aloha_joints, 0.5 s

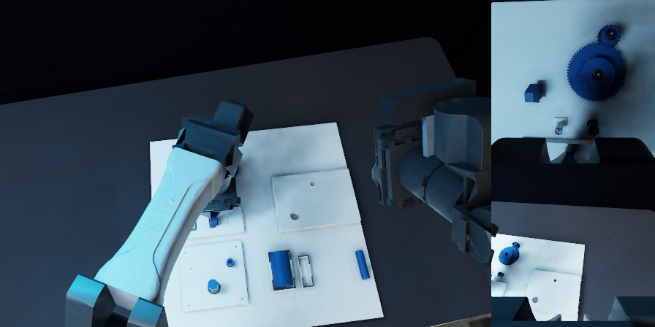R joints 0 74 72 -43 0 -1, 335 -249 228, 72 0 -70, 2 -100 2, 26. L joints -34 144 131 -70 -9 -25, 400 -3 31, 18 6 -98, -12 -99 -9, 9. Camera 152 -4 769, 41 -10 -91, -23 -97 0
[-0.586, 2.514, 2.281, -1.226, -0.153, -0.439, 0.13, 0.008, 1.285, 1.265, -0.753, 0.006, -0.022, 0.36]

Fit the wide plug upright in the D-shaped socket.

[-0.585, 2.366, 2.025, -1.001, -0.148, -0.439, 0.00, 0.008, 1.285, 1.265, -0.753, 0.006, -0.022, 0.35]
